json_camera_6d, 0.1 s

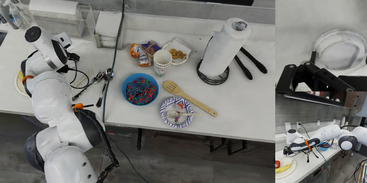R -371 -175 1101, 7 12 99, -98 -19 9, 88. Camera 915, 0 -45 -89
{"arm": {"position": [-0.371, -0.175, 1.101], "rotation": [-0.196, 0.975, -0.108, -0.978, -0.187, 0.095], "gripper": 0.088}}

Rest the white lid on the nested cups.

{"arm": {"position": [-0.371, -0.174, 1.097], "rotation": [-0.197, 0.975, -0.107, -0.978, -0.187, 0.095], "gripper": 0.048}}
